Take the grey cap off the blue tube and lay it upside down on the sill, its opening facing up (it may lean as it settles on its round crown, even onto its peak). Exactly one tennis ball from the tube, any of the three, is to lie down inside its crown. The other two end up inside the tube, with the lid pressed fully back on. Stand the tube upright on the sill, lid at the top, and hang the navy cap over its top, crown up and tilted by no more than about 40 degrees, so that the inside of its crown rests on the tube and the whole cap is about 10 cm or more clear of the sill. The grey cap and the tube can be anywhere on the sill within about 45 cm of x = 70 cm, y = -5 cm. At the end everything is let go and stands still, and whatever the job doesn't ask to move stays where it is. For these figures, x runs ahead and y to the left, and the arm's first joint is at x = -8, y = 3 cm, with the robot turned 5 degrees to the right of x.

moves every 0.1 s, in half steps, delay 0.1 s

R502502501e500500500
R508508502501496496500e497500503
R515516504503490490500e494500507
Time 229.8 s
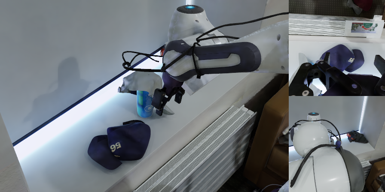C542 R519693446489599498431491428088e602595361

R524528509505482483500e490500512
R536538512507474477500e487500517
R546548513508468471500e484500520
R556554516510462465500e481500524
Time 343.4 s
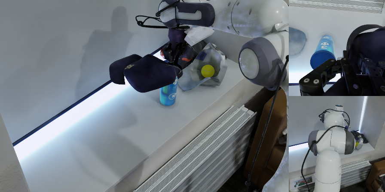C542 R528702520490599497432491427023e581615413

R487490511502510507490
R485490510502508507490
R482492512502506507490
R482492512502506507490
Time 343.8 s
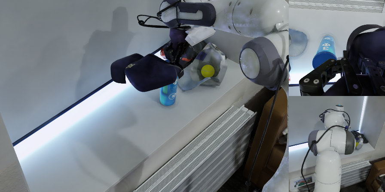C542 R529702520490599497431491428023e581615413

R482492512502506507490
R485492510502504507490
R489494509
R492496506
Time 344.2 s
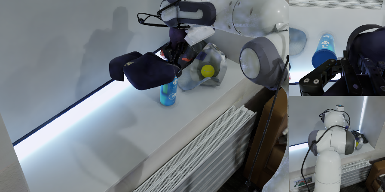C542 R527701521487599498430489430023e581615413

R495498505
R497498503
R497498503
hold
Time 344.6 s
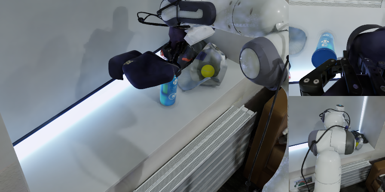C542 R526701521486599499430489430023e581615413

hold
hold
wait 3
R518504524
R539504546
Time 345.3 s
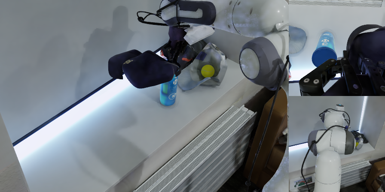C542 R527700522486599499429490430023e581615413

R543504554
R552506565
R556506572
R548506564
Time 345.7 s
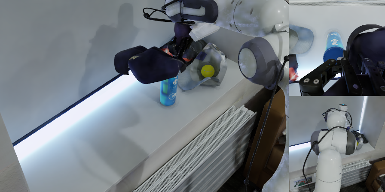C542 R534700529487599500428491431023e582618417

R549506568
R550506573
R544506565
R548508572499496502490
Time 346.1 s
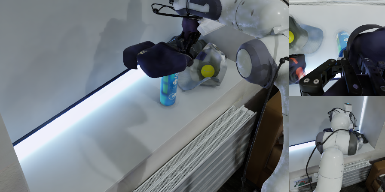C542 R542700539487599500428491431023e584625424

R551510575
R542508564
R538522557
R531536551499494502490
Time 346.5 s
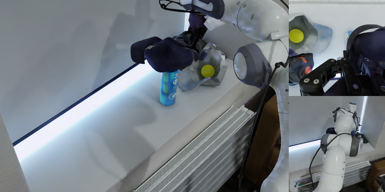C542 R549701547487599500428491432023e585632430

R523556538499494502490
R516572525
R510576515
R506570514
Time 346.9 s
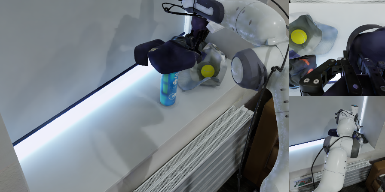C542 R551709551487599499428490431023e585639434

R505560510
R507540506
R506534502
R506530500
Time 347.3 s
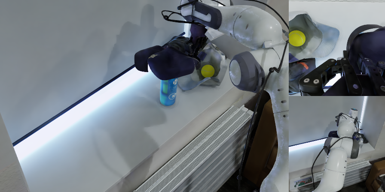C542 R551716552487599499428490431023e585641435

R506530500
R506530500
R506530500
R506530500
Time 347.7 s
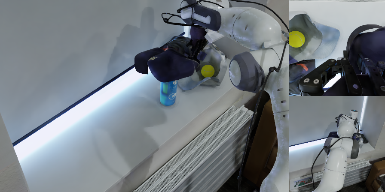C542 R551719552487599500428491431023e585642436

R506530500
R506526500
R504520499
R504514499
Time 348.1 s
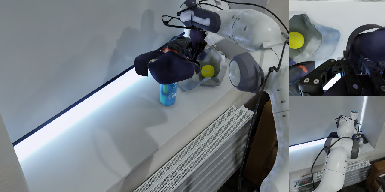C542 R551722552488599499428491431023e585642436

R504510499499496502517
R504508499499496502517
R504508499499496502517
R506508500499496502508
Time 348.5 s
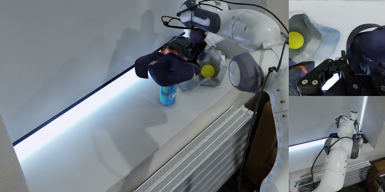C542 R551722552487599499429490431039e585643436

R504508499
R502508499
R501504498
hold
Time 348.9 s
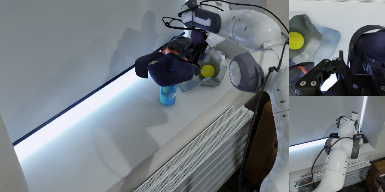C542 R552723552487599499430490430039e585643436

hold
hold
hold
hold
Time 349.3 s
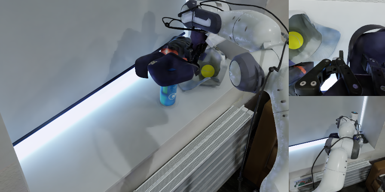C542 R551723552486599499430490430039e585643436

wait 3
R504474499
R506448500
R510422501500500500505
R513404499498500499505
R518384497498500499540
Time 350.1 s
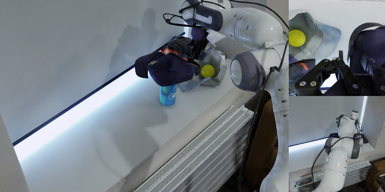C542 R552716553486599500430490430044e586641436

R520372497496500499540
R514406496497500497540
R509444498497500497532
R502482499497500497522
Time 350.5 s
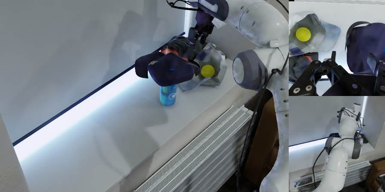C542 R555700553486599501430490429075e587640435

R501502498497502497513
R500508500
R502506501
hold
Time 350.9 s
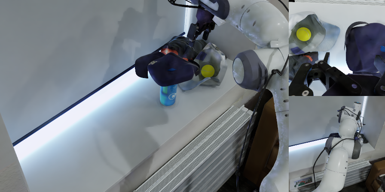C542 R555701552486599499430489429088e587641436

R501496504
R500492506
R501492504
R499494502
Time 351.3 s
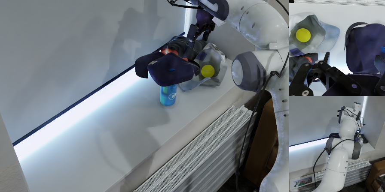C542 R555700552486599499430489430088e587643436

hold
hold
hold
hold
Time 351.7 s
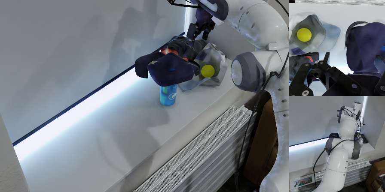C542 R554700553487599499429490430088e586643436

hold
hold
hold
hold
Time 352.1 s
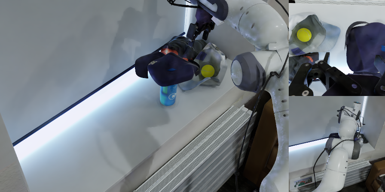C542 R554700553487599499429490430088e586643436

hold
hold
hold
hold
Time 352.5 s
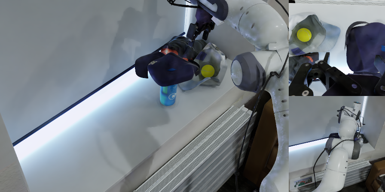C542 R554700553487599499429490430088e586643436

hold
hold
hold
hold
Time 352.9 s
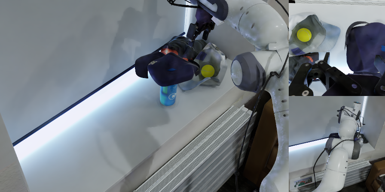C542 R554700553487599499429490430088e586643436

done
